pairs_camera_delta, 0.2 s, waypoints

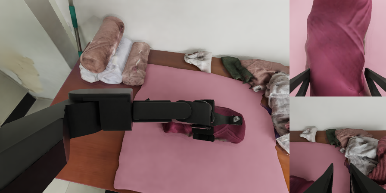R 543 -11 369, 11 -51 85, 99 12 -5, 29. L 238 97 505, 50 27 83, -13 96 -24, 94. Base. Camera 579, 1 -51 -86

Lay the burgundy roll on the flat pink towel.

R: position x=+0 y=+0 z=+0 grip=+1 | L: position x=-1 y=+1 z=+1 rotation rx=+0.0 ry=+0.3 rz=+0.4 grip=+6 | base forward=+0 left=+0 turn_left=+0.0
